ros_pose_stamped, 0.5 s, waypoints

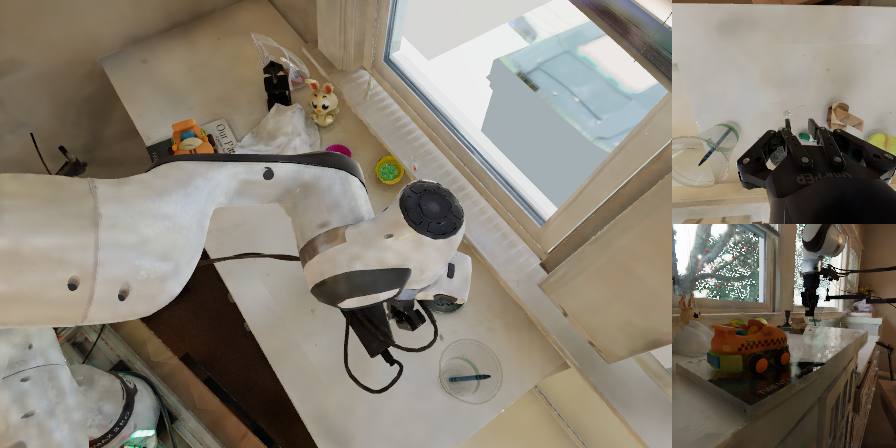R 432 -278 78, -1 3 -100, 29 96 3, 38. Camera 203 -356 811, 35 29 -89, 65 -76 1
pose: {position: {x: 0.4319, y: -0.2777, z: 0.0779}, orientation: {x: -0.145, y: -0.989, z: -0.014, w: 0.007}}
gripper: {position: 0.0379}

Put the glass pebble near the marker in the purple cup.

pose: {position: {x: 0.4290, y: -0.2934, z: 0.0550}, orientation: {x: -0.137, y: -0.991, z: -0.002, w: 0.002}}
gripper: {position: 0.0380}
